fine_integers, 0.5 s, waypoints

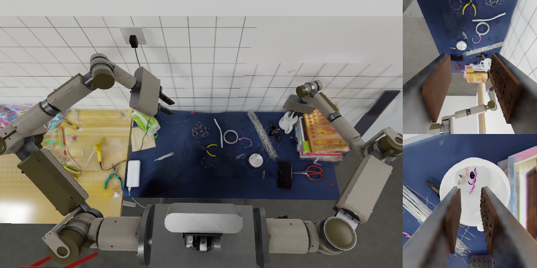R 607 -505 137, 1 0 -100, -25 -97 0, 18. L 441 131 524, 0 -53 -85, 100 0 0, 36. Camera 42 -3 1260, 37 1 -93, 1 -100 -1
60698,-50457,13668,31135,-3889,116,1786,44082,13129,52414,19123,19044,-5475,3623

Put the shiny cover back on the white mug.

60603,-50449,15033,31109,-4035,-2,6005,44092,13139,52416,19121,19045,-5472,3560
